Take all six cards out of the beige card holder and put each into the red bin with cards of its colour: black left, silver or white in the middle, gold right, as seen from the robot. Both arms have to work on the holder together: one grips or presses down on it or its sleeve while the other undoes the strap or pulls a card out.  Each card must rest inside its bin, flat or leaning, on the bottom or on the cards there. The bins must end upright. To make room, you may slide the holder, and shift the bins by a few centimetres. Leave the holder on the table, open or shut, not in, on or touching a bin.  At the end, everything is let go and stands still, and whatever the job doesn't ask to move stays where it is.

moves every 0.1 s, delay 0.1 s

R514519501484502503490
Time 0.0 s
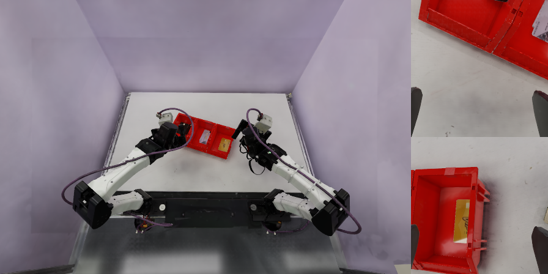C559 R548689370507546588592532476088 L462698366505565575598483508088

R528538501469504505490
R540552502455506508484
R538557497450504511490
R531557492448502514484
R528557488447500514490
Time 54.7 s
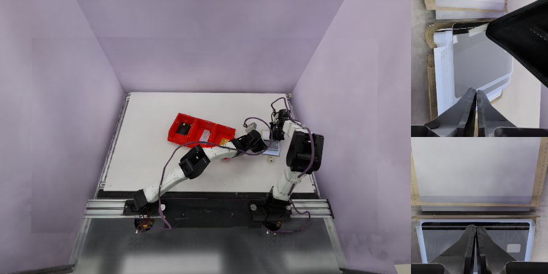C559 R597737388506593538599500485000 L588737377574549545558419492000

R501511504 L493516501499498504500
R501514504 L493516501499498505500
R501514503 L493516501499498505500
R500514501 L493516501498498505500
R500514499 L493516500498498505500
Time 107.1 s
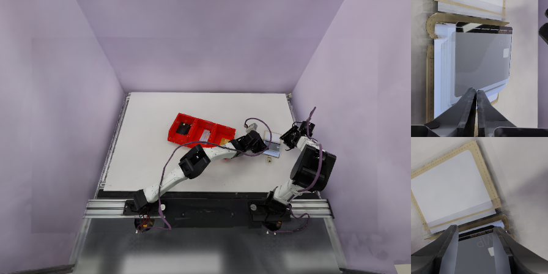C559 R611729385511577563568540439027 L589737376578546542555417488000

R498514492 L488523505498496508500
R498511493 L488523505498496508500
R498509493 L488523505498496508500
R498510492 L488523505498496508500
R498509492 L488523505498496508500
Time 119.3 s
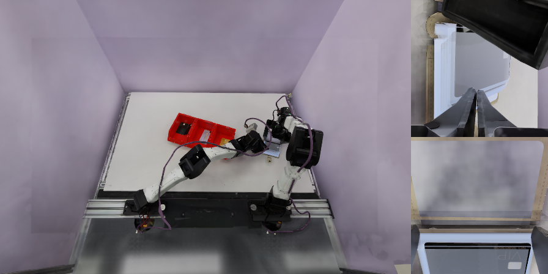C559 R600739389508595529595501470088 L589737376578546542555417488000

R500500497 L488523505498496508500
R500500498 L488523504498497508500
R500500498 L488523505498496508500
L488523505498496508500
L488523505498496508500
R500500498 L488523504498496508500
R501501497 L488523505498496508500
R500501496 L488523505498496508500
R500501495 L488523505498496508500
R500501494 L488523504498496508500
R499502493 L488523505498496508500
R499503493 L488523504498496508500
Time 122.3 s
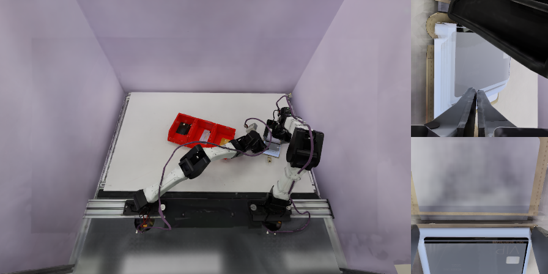C559 R600738388509595530595501470088 L589737376578546542555417488000

R499502497 L488523505498496508500
R499502497 L488523505498496508500
R499502498 L488523505498496508500
R499502500 L488523505498497508500
R500502501 L488523505498496508500
R500501502 L488522505498496508500
R501500501 L488522505498496508500
L488522505498496508500
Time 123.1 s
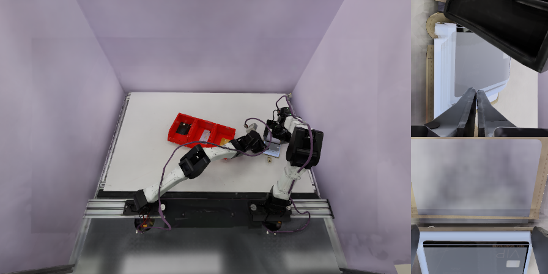C559 R600739389508595529595501470088 L589737376578546542555417488000

L488522505498496507500
L488522505498496507500
L488522505498496508500
L488523504498496508500
L488523505498496508500
L488523505498496508500
L488523505498496508500
L488523505498496508500
L488523505498496508500
L488523505498496508500
L488523505498496508500
L488523505498496508500
L488523505498496508500
L488523505498496508500
R502499501 L488523505498496508500
R502499500 L488523505498496508500
R502499500 L488523505498496508500
L488523505498496508500
L488523505498496508500
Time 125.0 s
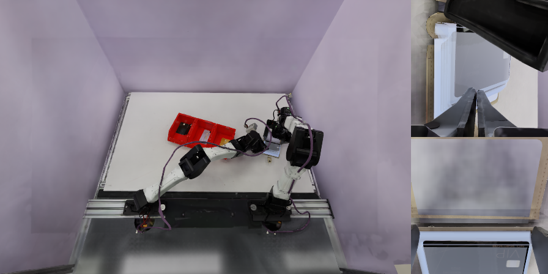C559 R600739389508596528595501470088 L589737376578546542555417488000

L488523505498496508500
L488522505498496508500
L488523505498496508500
L488522505498496508500
L488522505498496508500
R502500502 L488522505498496507500
R502499503 L488522505498496507500
R502499503 L488522505498496508500
R502499504 L488523505498496508500
R501500504 L488524505498496508500
R501500504 L488523505498496508500
R501500504 L488523505498496508500
R501500504 L488523504498496508500
R501500504 L488523505498496508500
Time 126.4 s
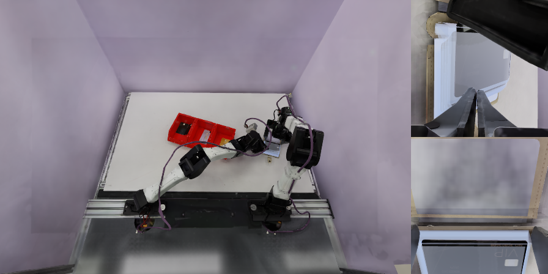C559 R601738388508596528595501470088 L589737376578546542555417488000

R501500504 L488523505498496508500
R501500504 L488523504498496508500
R501500504 L488523505498496508500
R501500504 L488523505498496508500
R501500503 L488523505498496508500
R501499503 L488523505498496508500
L488523505498496508500
L488523505498496508500
R500499502501500499500 L488523505498496508500
R500498502 L488523505498496508500
R500497502502500499500 L488523505498496508500
R500497501 L488523505498496508500
R500497501 L488523505498496508500
R500497501 L488523505498496508500
R500497501 L488523505498496508500
R500497501 L488523505498496508500
R500497501 L488523505498496508500
R500497502 L488523505498496508500
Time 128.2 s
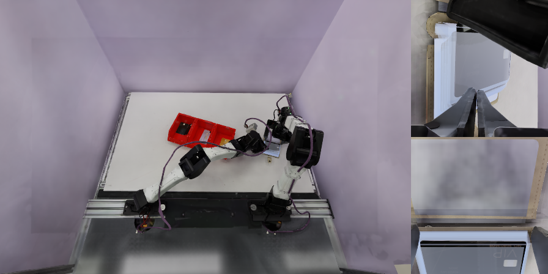C559 R601739388508596527595501470088 L589737376578546542555417488000

R500497502 L488523505498496508500
R500496502 L488523505498496508500
R500496502 L488523505498496508500
R500496502 L488523505498496508500
R500496503 L488522505498496508500
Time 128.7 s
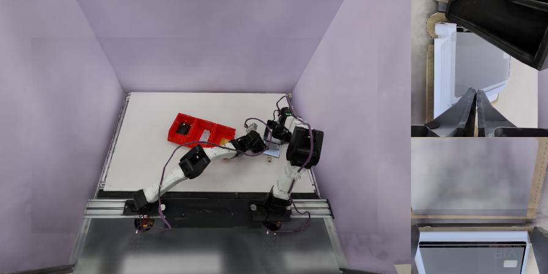C559 R601739388508596528595501469088 L589737376578546542555417488000

R500496503 L488522505498496508500
R500497503 L488523505498496508500
R500497502 L488522505498496507500
R500498502 L488522505498496507500
R500498502 L488522505498496508500
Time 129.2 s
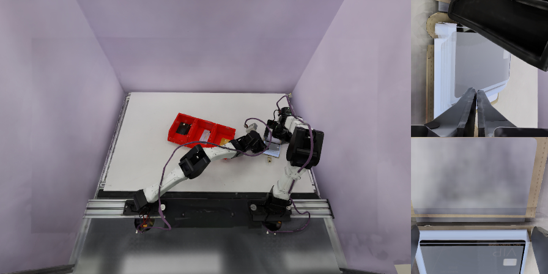C559 R601738388508596528595501469088 L589737376578546542555417488000

R500499502 L488524505498496508500
L488523505498496508500
L488523505498496508500
L488523505498496508500
L488523505498496508500
L488523505498496508500
L488523505498496508500
L488523505498496508500
L488523505498496508500
R499499502 L488523505498496508500
R498499502 L488523505498496508500
R498499502 L488523505498496508500
R498499502 L488523505498496508500
R498499502 L488523505498496508500
R498499501 L488523505498496508500
R498499501 L488523505498496508500
R498500501 L488523505498496508500
L488523505498496508500
L488523505498496508500
L488522505498496508500
L488523505498496508500
R500500499 L488523505498496508500
R500500498 L488522505498496508500
R499501497 L488522505498496508500
R499501496 L488522505498496508500
R499501495 L488522505498496507500
R499502495 L488522505498496507500
R499502494499500500500 L488522505498496508500
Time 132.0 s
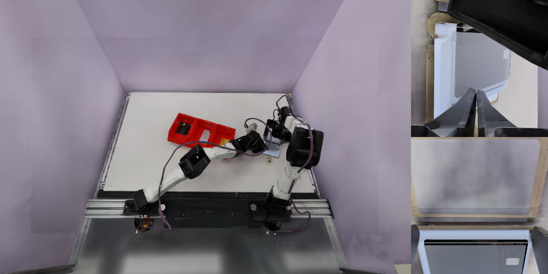C559 R600738389508595529595501470088 L589737376578546542555417488000

R498504493 L488523505498496508500
R498504493 L488523505498496508500
R498504493 L488523505498496508500
R498504493 L488523505498496508500
R499504493 L488523505498496508500
R499504493 L488523505498496508500
R499504493 L488523505498496508500
R499503495 L488523505498497508500
R499504495 L488523505498496508500
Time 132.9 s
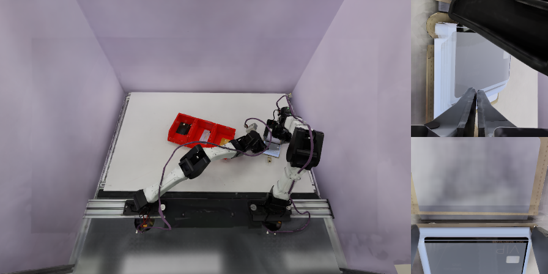C559 R600738388509595530595501470088 L589737376578546542555417488000

R499504495 L488523505498496508500
R499503495 L488523505498496508500
R499503495 L488522505498496508500
R499503495 L488522505498496508500
R499503495 L488522505498496508500
R499503495 L488522505498496507500
R499503495 L488522505498496507500
R499503495 L488522505498496508500
R499502496 L488523505498496508500
R499502496 L488523505498496508500
R499502496 L488523505498496508500
R499502498 L488523505498496508500
R499502498 L488523504498497508500
R500502498 L488523505498496508500
R500502498 L488523505498496508500
R499501498 L488523505498496508500
R499502498 L488523505498496508500
R500501498 L488523505498496508500
R500500498 L488523505498496508500
R500499498 L488523505498496508500
R500498498 L488523505498496508500
R500498498 L488523505498496508500
R500498498 L488523505498496508500
R500498498 L488522505498496508500
R500498498 L488522505498496508500
R500498498 L488522505498497508500
R500498498 L488522505498496507500
R500498498 L488522505498496507500
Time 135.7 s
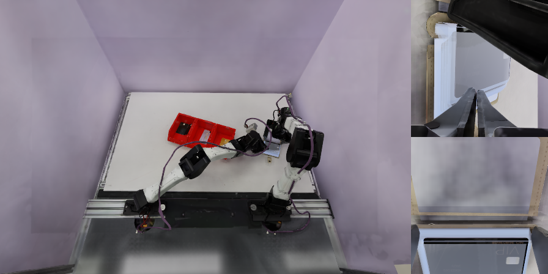C559 R600738388509595530595501470088 L589737376578546542555417488000

R500498498 L488522505498496508500
L488523505498496508500
L488523505498496508500
R500500499 L488523505498497508500
R500501499 L488523505498496508500
R500502500 L488523505498496508500
R500503500 L488523505498496508500
R500502500500500500494 L488523505498496508500
R500502500500500500494 L488523505498496508500
R500502500500500500495 L488523505498496508500
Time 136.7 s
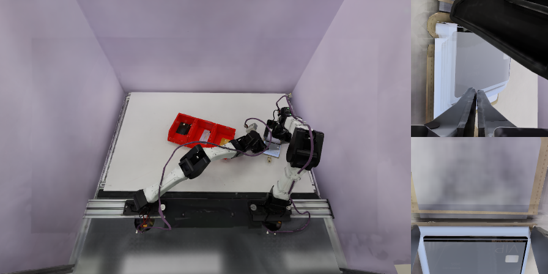C559 R600738388509595529595500470085 L589737376578546542555417488000

R499503500 L488523505498496508500
R499502500 L488522505498497508500
R499503500 L488523505498496508500
R499503500 L488522505498496508500
R500502500 L488522505498496508500
R500502500 L488522505498497508500
R500502500 L488522505498497507500
R500502500 L488522505498496507500
R500502500 L488522505498496508500
R500502500 L488523504498497508500
R500502500 L488523505498497508500
R500502500500500500495 L488523505498496508500
R500502500500500500495 L488523505498496508500
R500502500 L488523505498496508500
R500502499 L488523505498497508500
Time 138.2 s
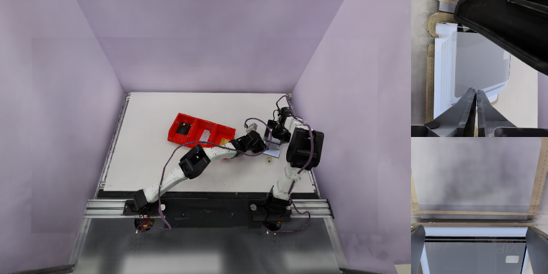C559 R600738388509595530595500470078 L589737376578546542555417488000

L488523505498496508500
L488523505498496508500
L488523505498496508500
L488522505498496508500
L488523505498497508500
L488522505498496508500
L488522505498496508500
L488522505498497508500
L488522505498496507500
L488522505498496507500
L488522505498497508500
L488523504498497508500
R500500500 L488523504498496508500
R500498500 L488523505498496508500
R501496500501500500500 L488523505498496508500
R501494501 L488523504498497508500
R501494500501500499460 L488523505498496508500
R501494500501500499460 L488523505498497508500
R501495500501500499460 L488523505498496508500
R501494500501500499461 L488523505498496508500
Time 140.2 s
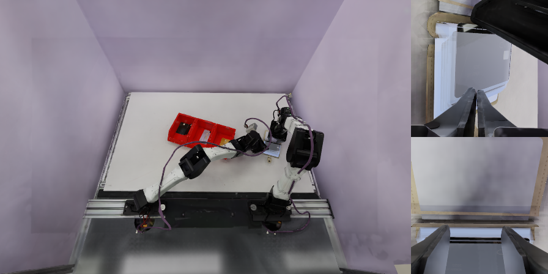C559 R600738388509595530595501470037 L589737376578546542555417488000

R501494500501500499466 L488523505498496508500
R500494500501500500484 L488523505498496508500
R500494501 L488523505498496508500
R500494501 L488523505498496508500
R500495501 L488523505498496508500
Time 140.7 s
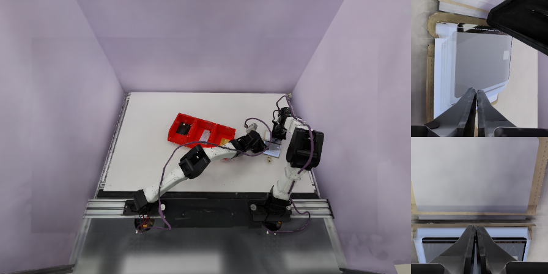C559 R601738388510595530595500469000 L589737376578546542555417488000

R500496501 L488523505498496508500
R502497510504500499500 L488523505498496508500
R503497513506500499500 L488523505498496508500
R503497513506500499500 L488523505498496508500
R503497513505500499500 L488522505498496508500
R503498513505500499500 L488523505498496508500
R503498512505500499500 L488522505498496508500
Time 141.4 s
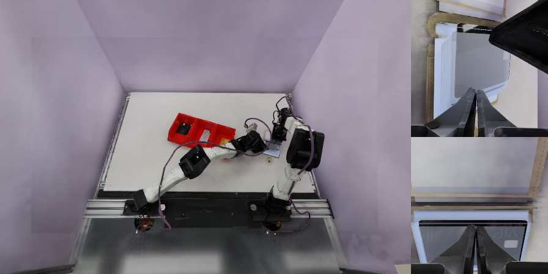C559 R600737384509596525595500469000 L589737376578546542555417488000

R503498511505500499500 L488522505498496508500
R502498508503500499500 L488522505498496508500
R501499505 L488522505498496507500
R501499502 L488522505498496507500
L488522505498496508500
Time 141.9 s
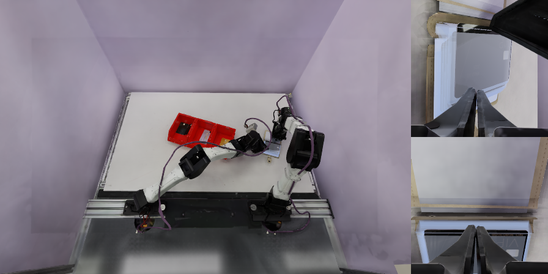C559 R600737387509595529595500469000 L589737376578546542555417488000

L488523505498496508500
R500501501 L488524504498496508500
R500502501 L488523505498496508500
R501503501 L488523505498496508500
R501505501499500500500 L488524505498496508500
R500506501 L488523505498496508500
R500507500498500501500 L488523505498496508500
R500509500 L488523505498496508500
R500510500497500501500 L488523505498496508500
R500508500 L488523505498496508500
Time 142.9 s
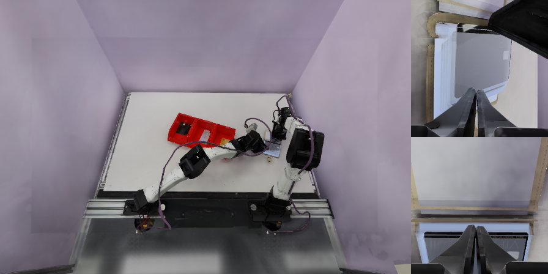C559 R600737387509595529595500469000 L589737376578546542555417488000

R501507500 L488523505498496508500
R500507499 L488523505498496508500
R500507499 L488523505498496508500
R500507499 L488523505498496508500
R500506498 L488523505498496508500
